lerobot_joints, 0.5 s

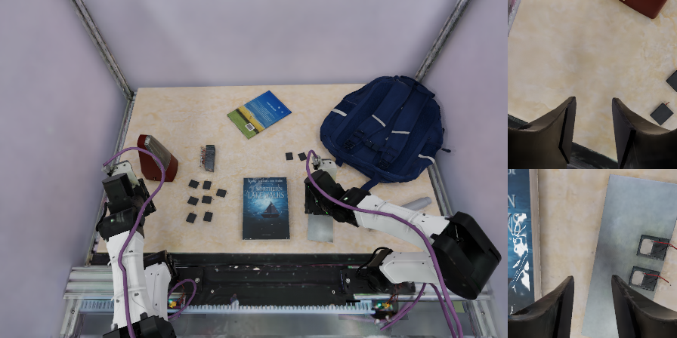R joints 44 72 36 -21 18 36, 225 -133 58, 57 14 -81, 8 -99 -12, 35. L joints 20 39 35 -42 -3 -3, 193 386 129, 62 29 -73, 42 -91 0, 36. Camera -156 21 970, 49 3 -87, 1 -100 -3
{"right_j1.pos": 44.0, "right_j2.pos": 71.7, "right_j3.pos": 35.9, "right_j4.pos": -20.6, "right_j5.pos": 18.4, "right_j6.pos": 36.3, "right_grip.pos": 40, "left_j1.pos": 20.2, "left_j2.pos": 38.9, "left_j3.pos": 34.7, "left_j4.pos": -41.7, "left_j5.pos": -2.9, "left_j6.pos": -3.1, "left_grip.pos": 40}

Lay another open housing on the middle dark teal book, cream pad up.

{"right_j1.pos": 39.6, "right_j2.pos": 72.8, "right_j3.pos": 31.7, "right_j4.pos": -22.9, "right_j5.pos": 23.8, "right_j6.pos": 42.9, "right_grip.pos": 40, "left_j1.pos": 20.2, "left_j2.pos": 38.9, "left_j3.pos": 34.7, "left_j4.pos": -41.7, "left_j5.pos": -2.9, "left_j6.pos": -3.1, "left_grip.pos": 41}
